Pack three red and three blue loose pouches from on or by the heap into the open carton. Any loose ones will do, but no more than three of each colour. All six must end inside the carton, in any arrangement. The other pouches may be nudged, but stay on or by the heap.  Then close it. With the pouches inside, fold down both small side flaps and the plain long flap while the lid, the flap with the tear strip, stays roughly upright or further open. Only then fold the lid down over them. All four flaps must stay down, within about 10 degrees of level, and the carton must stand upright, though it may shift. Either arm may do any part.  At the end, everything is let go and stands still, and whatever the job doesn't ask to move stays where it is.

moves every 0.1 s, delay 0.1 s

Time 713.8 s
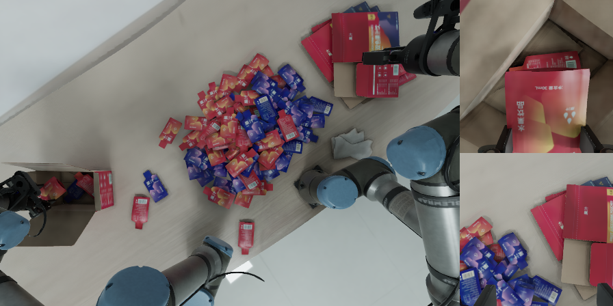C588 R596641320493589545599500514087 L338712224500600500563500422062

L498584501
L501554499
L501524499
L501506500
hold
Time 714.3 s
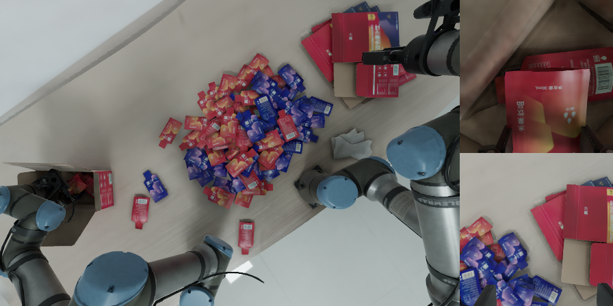C588 R596641320493589545599500514087 L338735224500600500563500422062

hold
hold
L501500500500500500514
L501500500500500500512
L500500500500500500512
L500499500500500500505
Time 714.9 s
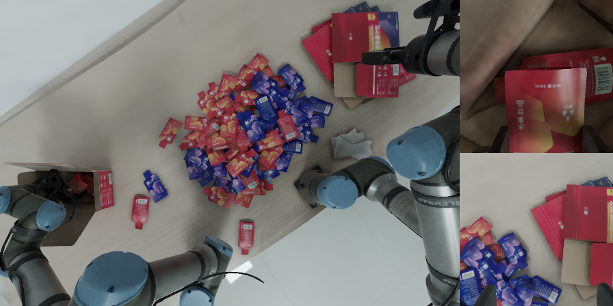C588 R596641320493589545599500514087 L338735224501600500563500422074

hold
hold
hold
L499492500
L498472500
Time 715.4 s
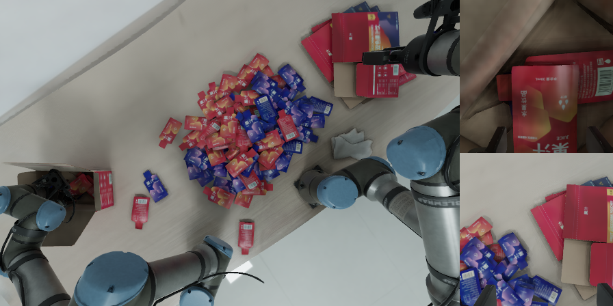C588 R596641320493589545599500514087 L338734224501600500563500422073

L499444500
L502418499
L509401496
L517392493
L524393489
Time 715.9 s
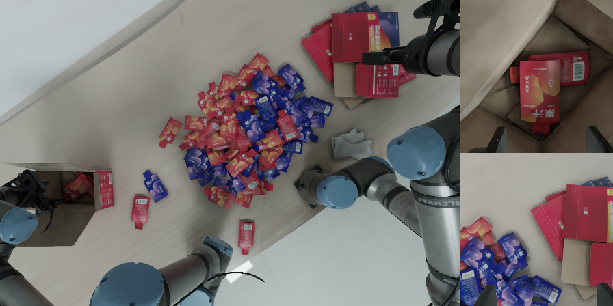C588 R596641320493589545599500514087 L341699223501600500563499422073

L528404488
L527423488
L520451491
L510478496
L502495499
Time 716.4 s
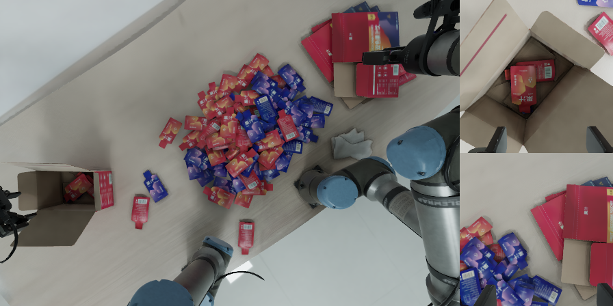C588 R596641320493589545599500514087 L351668219501600500563500422073

hold
hold
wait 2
L502501506500502500500
L506503523500506499500
L515505550500514498500
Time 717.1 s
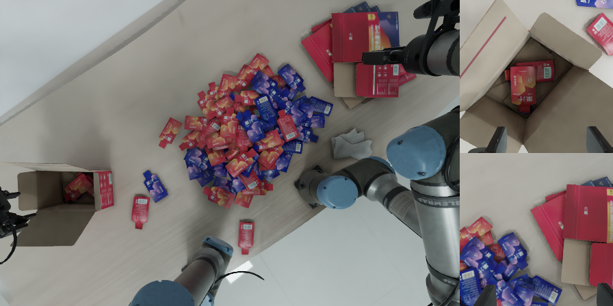C588 R596641320493589545599500514087 L351668221501600500561500420073

L526509577500521497500
L542513600500528496500
L560518617500532496500
L582522629500537495500
L559516585500525497500
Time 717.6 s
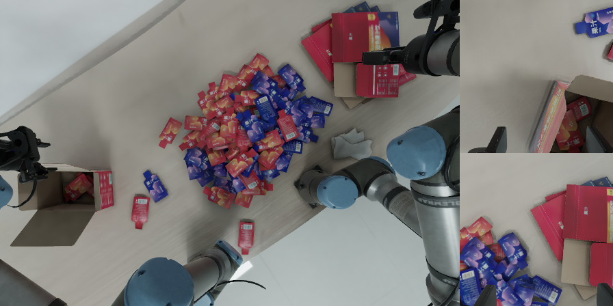C588 R596641320493589545599500514087 L372674266506600499522497402073

L575520586499527496500
L601526595499532496500
L592523585499528496500
L604527575499528496500
L629533573499532495500
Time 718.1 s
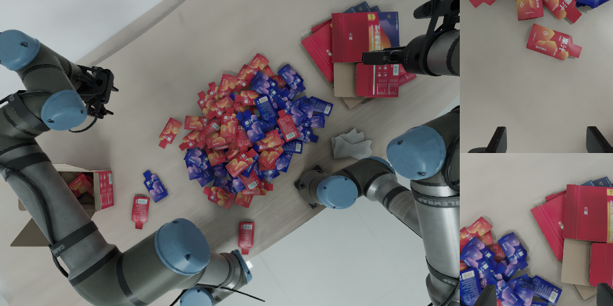C588 R596641320493589545599500514087 L408683302510599494481496402073

L617529564499529496500
L621530549499528496500
L638534540498530496500
L624531535499526496500
L618531519498524497500
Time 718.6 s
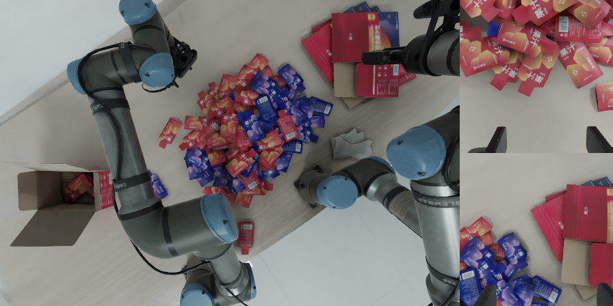C588 R596641320493589545599500514087 L473699329513598486435498424073

L623533510498525497500
L610527509499522497500
L594525498498518497500
L586524493498517498500
L600526490498520498500
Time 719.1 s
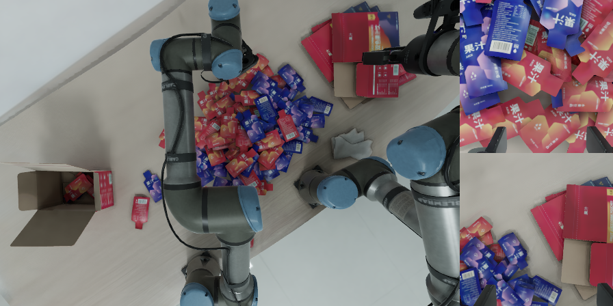C588 R596641320493589545599500514087 L518710330511597480415499448073

L560518491499512499500
L526508495500505499500
L506503499
hold
L500497501
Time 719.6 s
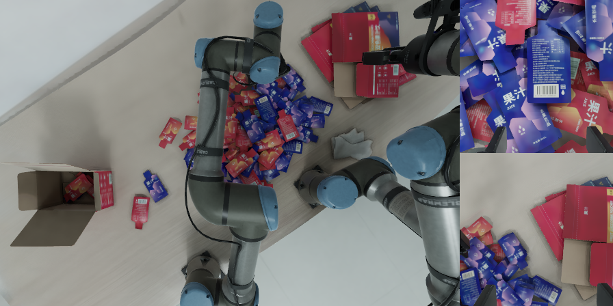C588 R596641320493589545599500514087 L533715328510597478410500457073

L499499500
hold
hold
L500498500
hold
